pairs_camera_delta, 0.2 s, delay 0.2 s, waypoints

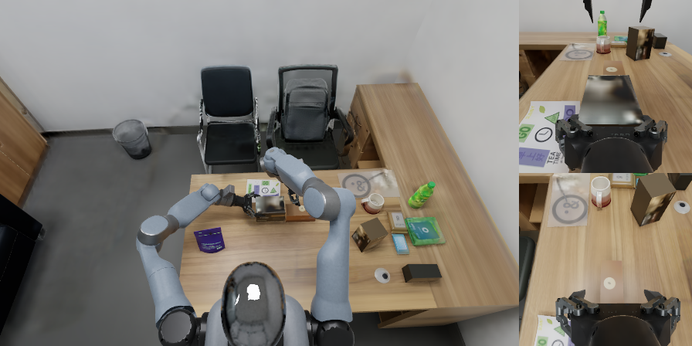R 180 106 1318, 39 53 76, 3 81 -58, 103. L 26 173 1432, 87 26 43, 3 82 -56, 93. Camera 1349, -1 -57 -82

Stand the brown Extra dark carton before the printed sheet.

R: position x=+0 y=+1 z=+0 rotation rx=+0.1 ry=-0.2 rz=-0.2 grip=+1 | L: position x=+1 y=+4 z=+7 rotation rx=-0.1 ry=-0.1 rz=-0.2 grip=+10
